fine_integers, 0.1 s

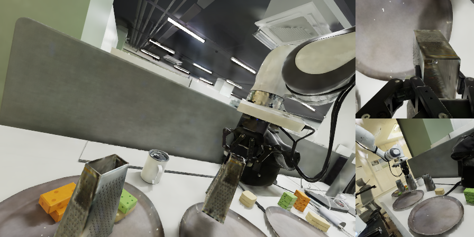R 580 145 215, -3 1 -100, 72 69 -2, 46. Camera 312 513 346, 88 -45 -16, -37 -86 36
58028,14496,21537,-12156,-28583,59,4616

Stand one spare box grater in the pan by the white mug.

52079,12590,20957,-12526,-28822,30,544
